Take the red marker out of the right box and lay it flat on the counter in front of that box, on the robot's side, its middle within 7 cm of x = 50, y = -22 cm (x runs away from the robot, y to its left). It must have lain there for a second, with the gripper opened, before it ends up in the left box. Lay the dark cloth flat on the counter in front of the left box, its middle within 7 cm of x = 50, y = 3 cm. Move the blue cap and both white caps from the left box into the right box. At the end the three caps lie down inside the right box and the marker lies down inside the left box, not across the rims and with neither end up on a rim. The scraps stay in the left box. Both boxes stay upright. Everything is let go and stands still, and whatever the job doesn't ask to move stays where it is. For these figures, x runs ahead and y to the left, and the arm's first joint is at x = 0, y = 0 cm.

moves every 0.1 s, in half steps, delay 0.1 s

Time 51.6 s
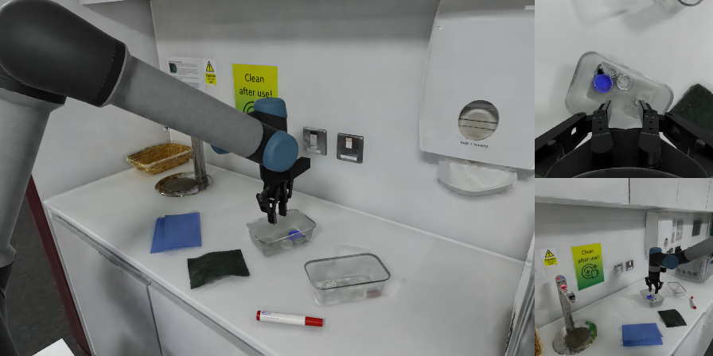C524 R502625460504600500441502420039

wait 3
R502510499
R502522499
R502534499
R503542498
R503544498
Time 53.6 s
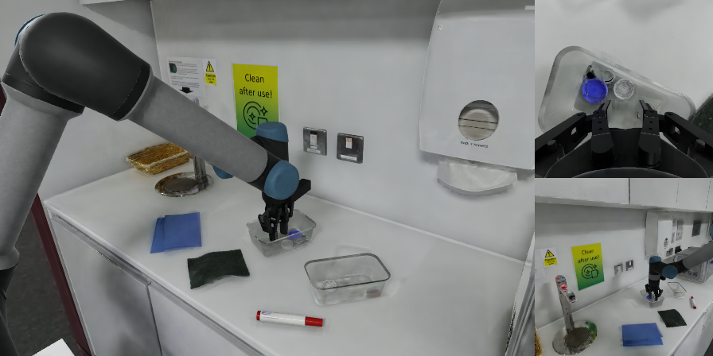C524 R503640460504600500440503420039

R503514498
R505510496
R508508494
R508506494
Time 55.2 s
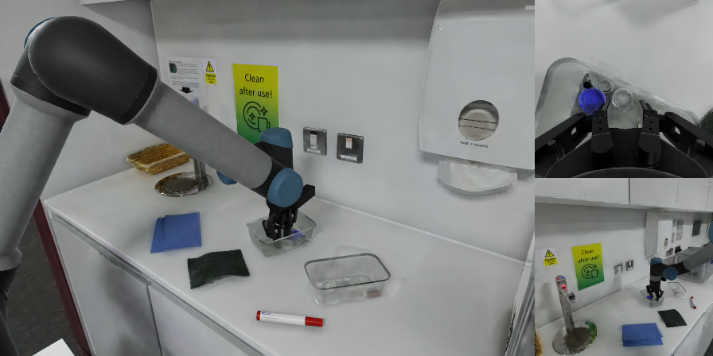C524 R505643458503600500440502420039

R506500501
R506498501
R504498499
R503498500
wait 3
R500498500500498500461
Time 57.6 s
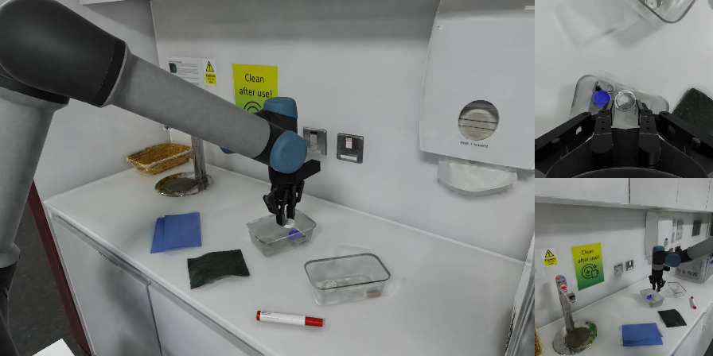C524 R508624455503600500431502428029

R500494500
hold
hold
hold
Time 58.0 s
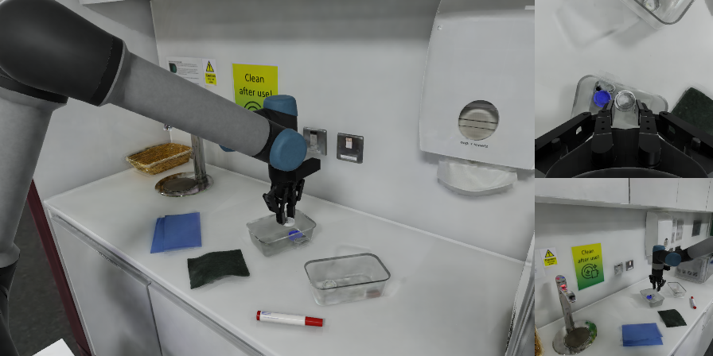C524 R508623455503600500431502428029

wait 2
R520504477500506500490
R569508415500518500490
R625512331500534500490
R666518253500548500490
R639514283500540500490
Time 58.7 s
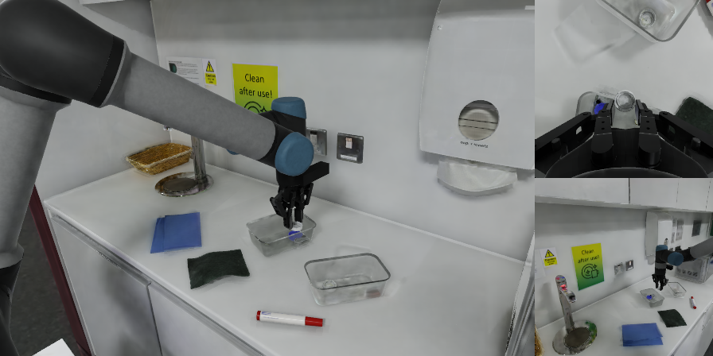C524 R515623446503600500426502433029

R633516265500542500490
R601512302500536500490
R570510354500526500490
R543506404500516500490
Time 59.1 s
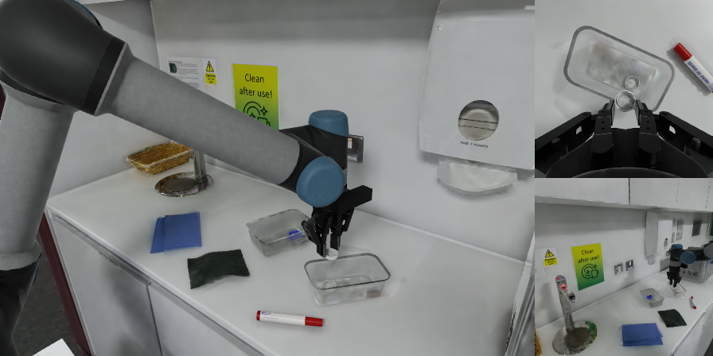C524 R532625419503600499415502447029

R520504447500508500490
R508502474
R503502488
R501502494
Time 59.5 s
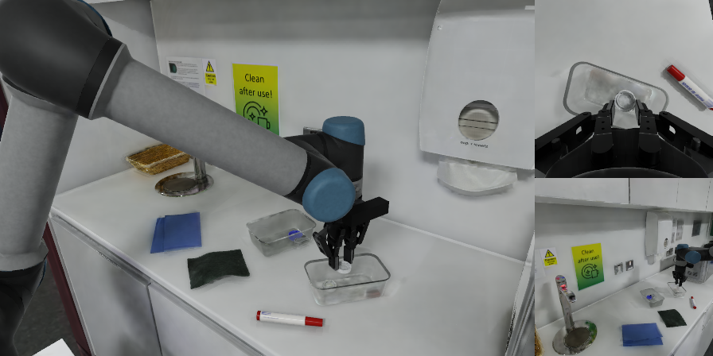C524 R536625411503600499413502451029

hold
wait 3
R501534502
R504598499
R503632498
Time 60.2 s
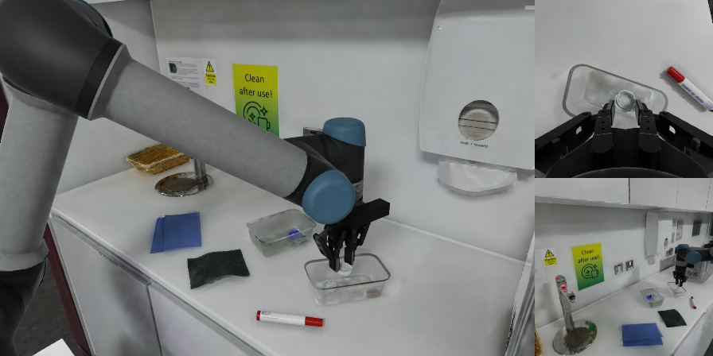C524 R536626410503600499413502451029

R502620499
R499588498
R499554498
R499530498
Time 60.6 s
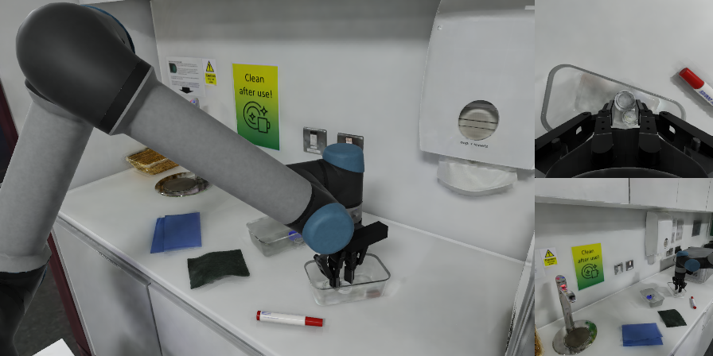C524 R536639410504600499413503451029

R499518498
R499512498
R497510500
R497506500
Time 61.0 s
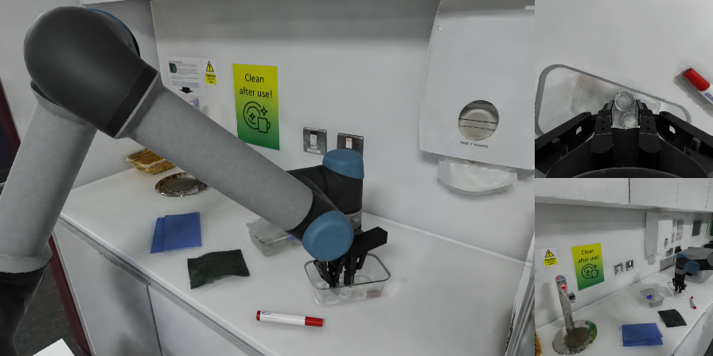C524 R536641410504600499413503451029

hold
hold
hold
hold
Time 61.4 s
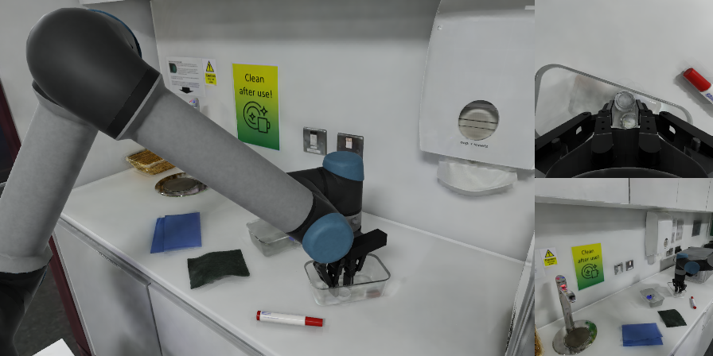C524 R536642409503600499413502451029

hold
R500496500500500500514
R500496500500500500510
R500470500500500500510
R498446501500500500510
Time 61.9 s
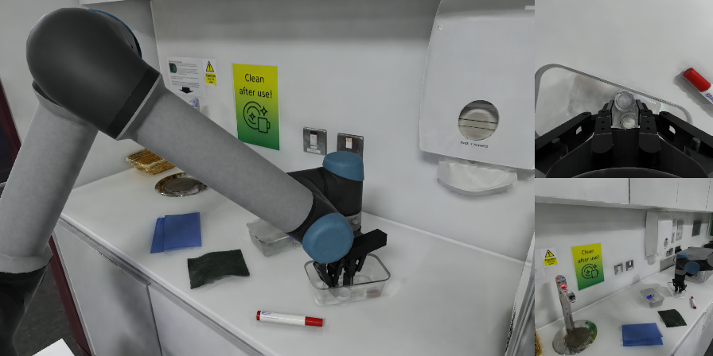C524 R536642409503600499413502451029

R500422503500500500510
R500408503
R497394515500484497500
R491384527499468496500
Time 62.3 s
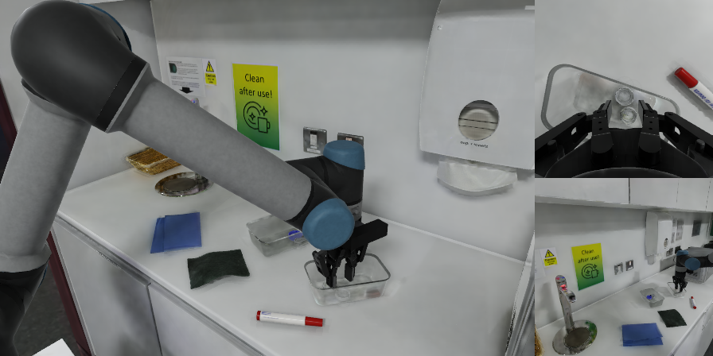C524 R535635409502600499413501451039

R491406527499468496500
R493430523499474496500
R497456515499484498500
R499474508499492498500
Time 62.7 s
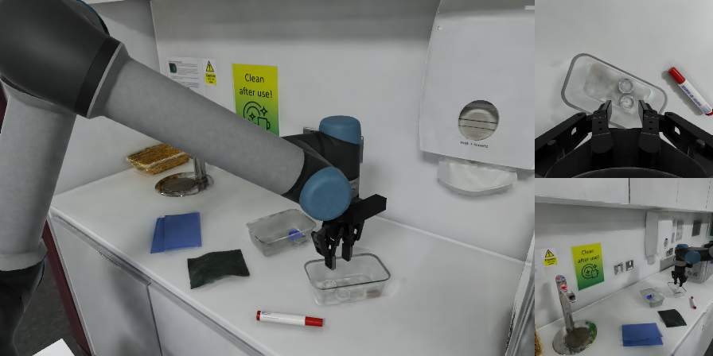C524 R534625412504600499419502442039

R501484504
R502490503
R502492503
R502496503
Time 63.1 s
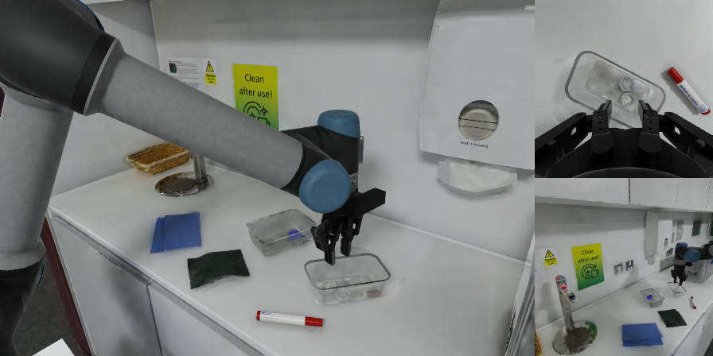C524 R534622413504600498420502439039

hold
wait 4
R491504532500490500500
R465508615499460498500
R423514722498424497500
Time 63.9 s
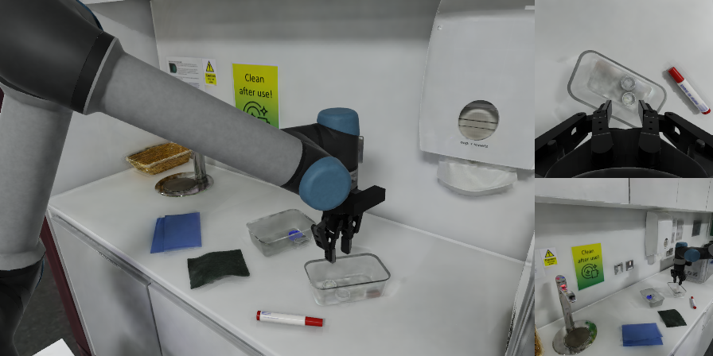C524 R534622414504600498421502438039

R427516707498430497500
R385520769496406495500
R407518704495428496500
R379520728495420496500
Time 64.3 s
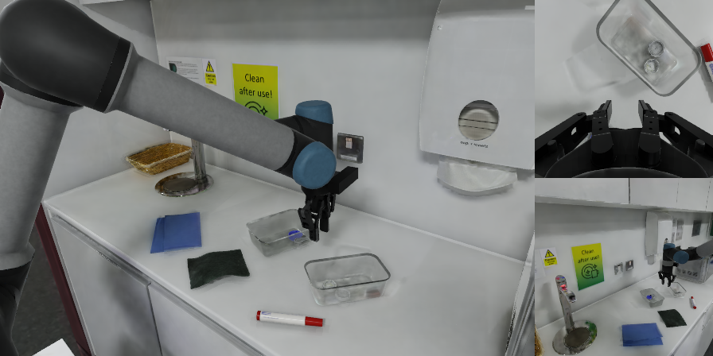C524 R525623439506600499443503418039

R385520699495428496500
R408518650496446498500
R436514597497464500500
R463512554499480498500
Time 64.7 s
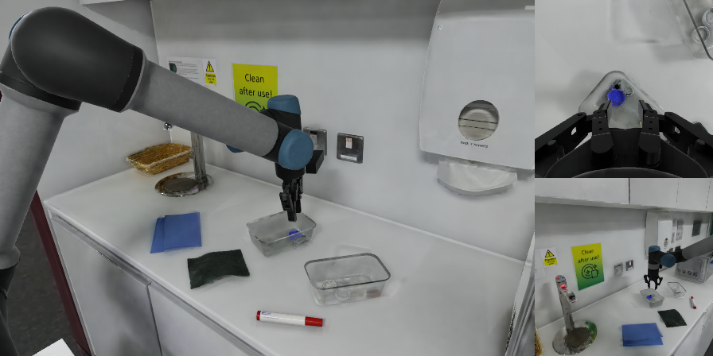C524 R513624463509600500469502405039

R481510525500490500500
R490508510
R495508504
R498508501
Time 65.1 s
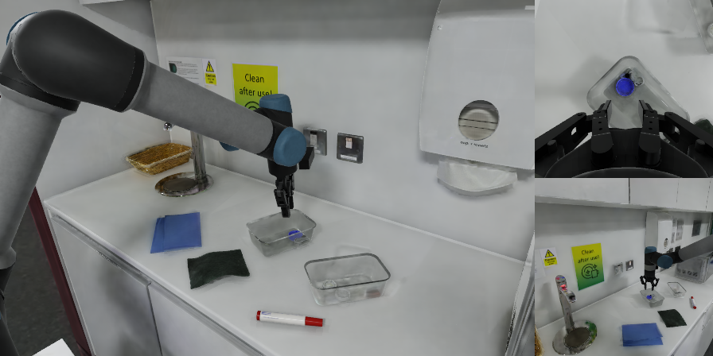C524 R510624468509600500475502403039

R499508498
R499506498
hold
hold
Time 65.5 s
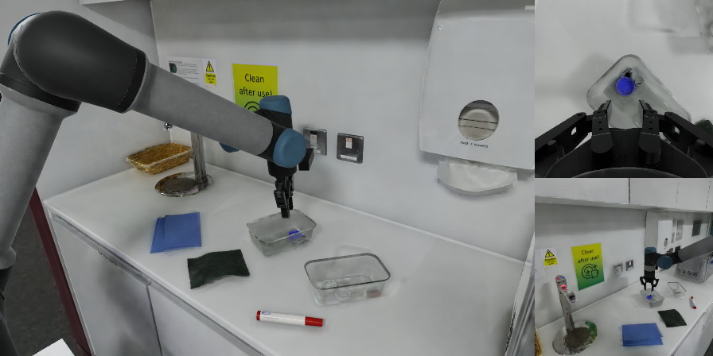C524 R509625468509600500475502403039

hold
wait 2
R504510499500502500507
R504522499500502500507
R504532499500502500507
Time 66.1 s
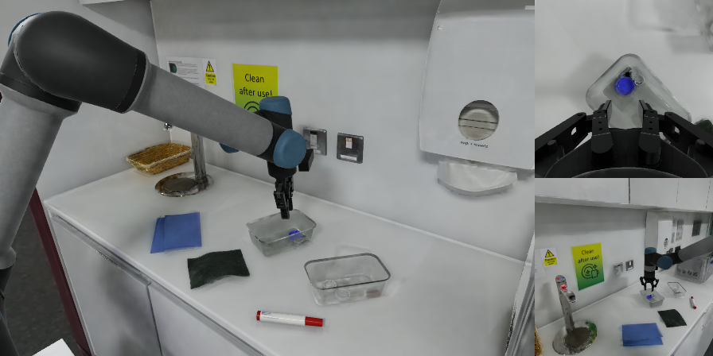C524 R509626468509600500475502403039

R506542501499502498507
R506542501
R504542499
R504542499
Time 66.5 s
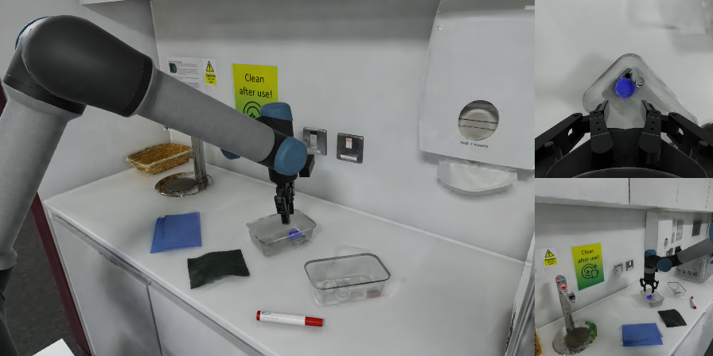C524 R510630468509600500474502403046

R503540500
R503536500
R503534500
R503530500
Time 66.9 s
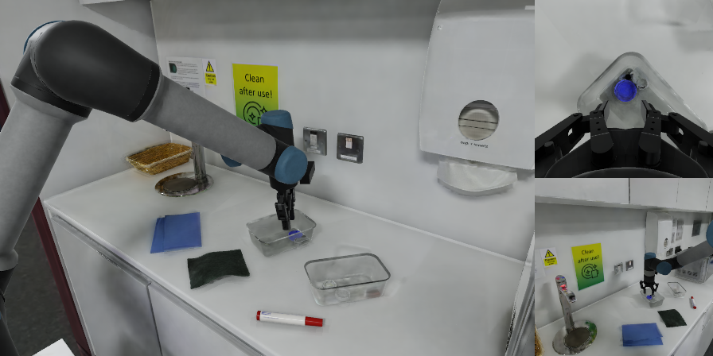C524 R510635468509600500474502403046

R502528499
R503526498
R503522498
R503520498
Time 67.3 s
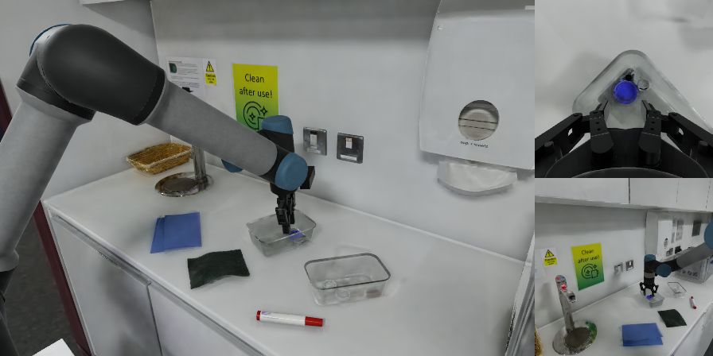C524 R510638468509600500474502403046

R503518498
R502516499
R502514499
R502514499
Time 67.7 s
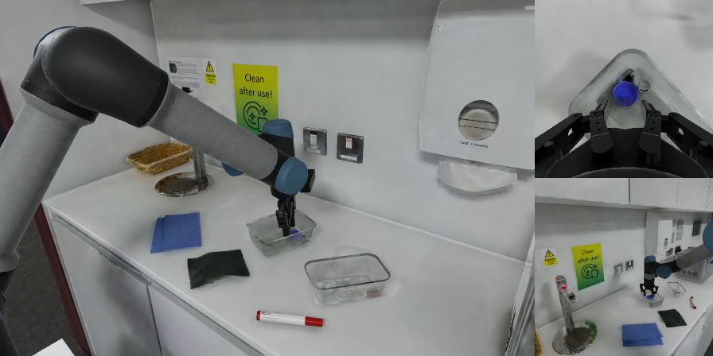C524 R511640468509600500474502403046

R502512499
R502510499
R504508499
R506506498
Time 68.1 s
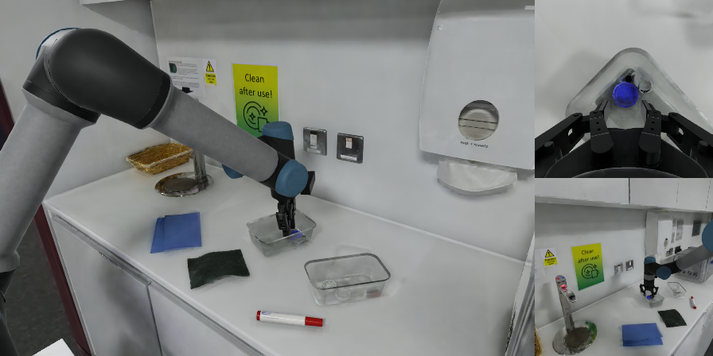C524 R511642468509600500474502403046

R508506497
R510504497
R510502497
R512502499
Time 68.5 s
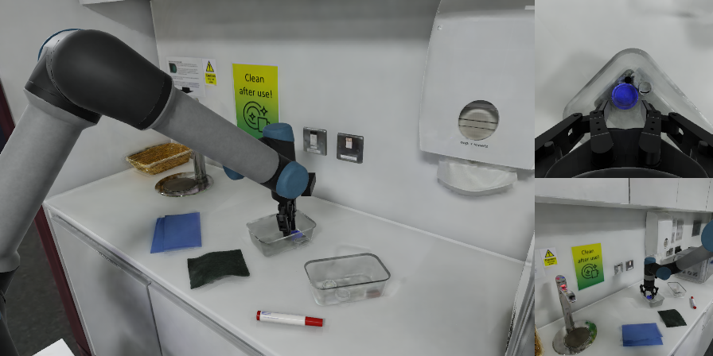C524 R511643467509600499474502403046

R512500499
R512500499
R512500499
R512500499
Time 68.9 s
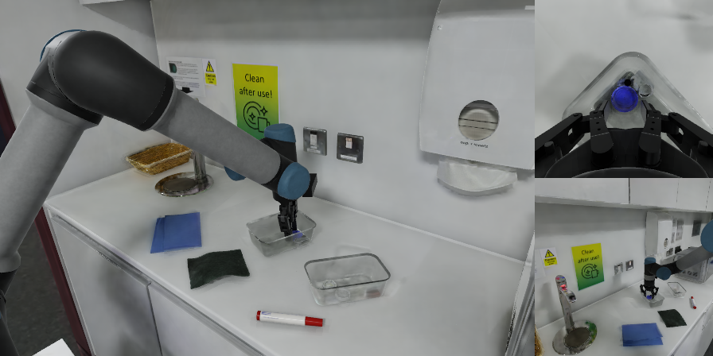C524 R512643467509600499474502403046

R510500500
R508498501
R506498501
R506498501
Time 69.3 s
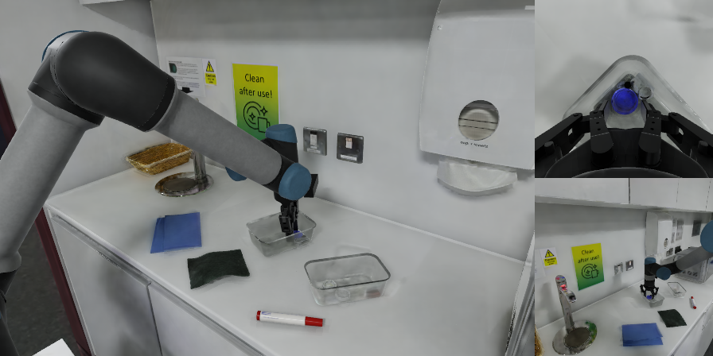C524 R513643467509600499474502403046

R504498499
hold
hold
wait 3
R498500501498500501460
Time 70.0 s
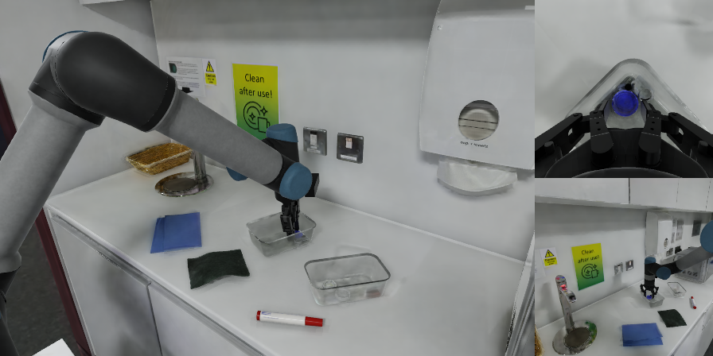C524 R513643467509600499474502403046

R498498501498500501460
R498496501500500503460
R498496501
R496474501501500502461
